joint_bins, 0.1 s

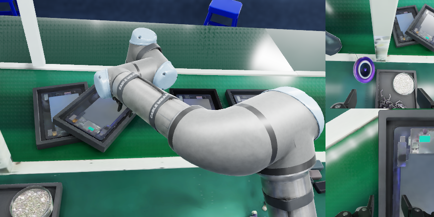R joints -65 -131 -70 -67 98 -122, 722 -48 96, -3 15 -99, 54 83 11, 44. L joints -44 -53 -110 -87 71 41, 368 343 430, 46 1 -89, 3 -100 0, 88. Camera 1 1 864, 68 -17 -71, -12 -98 12

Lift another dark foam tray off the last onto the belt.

128 127 127 130 128 128 129 128 128 128 128 128 128 255
